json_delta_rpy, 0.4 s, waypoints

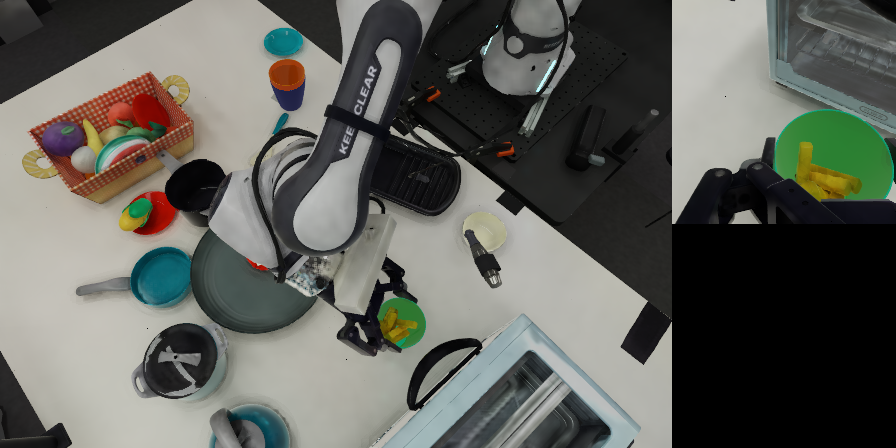R 599 240 106, -34 72 -61, 89 45 3, 78. Camera 786 289 769, -30 -34 -89, -75 66 0

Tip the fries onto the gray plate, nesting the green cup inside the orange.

{"arm": {"position": {"x": 66.3, "y": -112.0, "z": 31.2}, "rotation": {"roll": -28.3, "pitch": -9.0, "yaw": 12.7}, "grip": 0.70}}
